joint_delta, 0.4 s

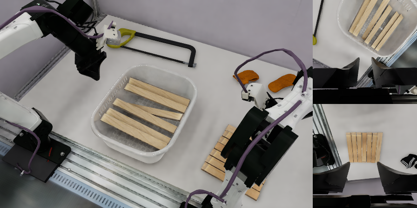R joints -20 91 84 -90 -29 -104, 260 -342 175, 5 51 -86, 99 -13 -2, 87. L joints -21 68 76 -69 18 29, 220 185 240, 33 -45 -83, -81 -58 0, 40. Camera -300 -279 904, 56 28 -78, 44 -90 0

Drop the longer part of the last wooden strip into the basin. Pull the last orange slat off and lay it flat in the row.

done
